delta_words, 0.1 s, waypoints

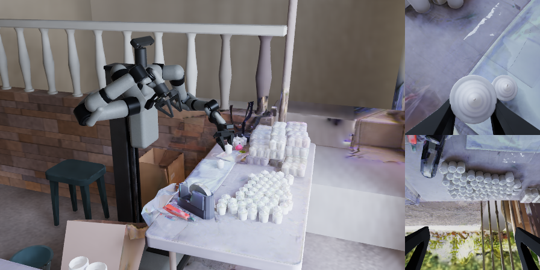R -116 457 1542, 54 82 -19, 34 -1 94, 89. L 131 734 1803, 21 75 -62, -95 1 -32, 35. Camera 830, 0 34 94, 100 0 0

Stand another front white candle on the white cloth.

L left 20 down 54 away 19 tipaway 1 cw 1 tipleft 1 close 11
